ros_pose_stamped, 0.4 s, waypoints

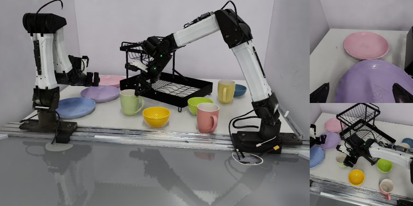R 209 78 116, 6 55 -83, -99 13 1, 95. L 384 371 96, 94 -4 -32, -4 -100 2, 95. Camera -853 -112 498, 92 11 -38, 12 -99 0
right_pose: {position: {x: 0.2085, y: 0.0781, z: 0.1165}, orientation: {x: -0.632, y: 0.719, z: 0.195, w: 0.216}}
right_gripper: {position: 0.0954}
left_pose: {position: {x: 0.3837, y: 0.3707, z: 0.0960}, orientation: {x: 0.814, y: -0.008, z: 0.581, w: 0.021}}
left_gripper: {position: 0.0953}

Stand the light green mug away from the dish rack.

right_pose: {position: {x: 0.2079, y: 0.0846, z: 0.1208}, orientation: {x: -0.634, y: 0.712, z: 0.201, w: 0.223}}
